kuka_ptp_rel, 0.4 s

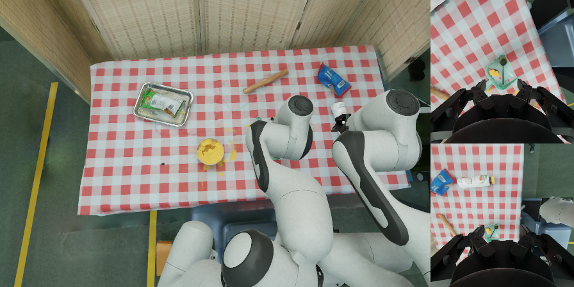R joints 0 -41 -1 -153 0 113 45, 334 -255 305, 1 0 -100, -100 1 -1, 85. L joints 67 -30 -105 -128 -38 130 60, 410 -92 151, 2 1 -100, -88 48 -1, 77. Camera 102 161 1175, 29 -2 -96, -7 -100 0

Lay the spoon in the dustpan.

L: PTP_REL {A1 0.09, A2 0.68, A3 -0.16, A4 -0.21, A5 0.67, A6 0.45, A7 -0.51}
L: GRIP(84.7)
